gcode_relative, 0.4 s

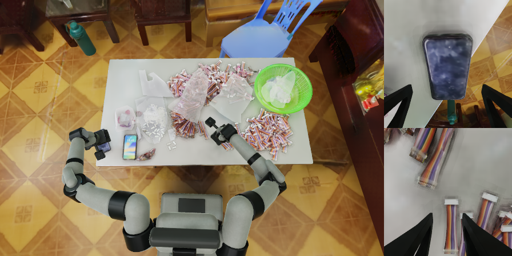R 457 -137 46, 15 18 -97, 72 -70 -1, 36. L 410 505 54, 16 9 -98, -41 91 1, 89. Camera 67 -21 1280, 33 2 -94, 3 -100 -1

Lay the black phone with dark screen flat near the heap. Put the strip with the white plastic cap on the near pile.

T1 G91 G1 X2.4 Y0.7 Z-4.1 A-0.1 B-0.5 C0.3 S37.1
T2 G91 G1 X2.6 Y0.9 Z-5.3 A0.2 B0.0 C0.3 S89.4
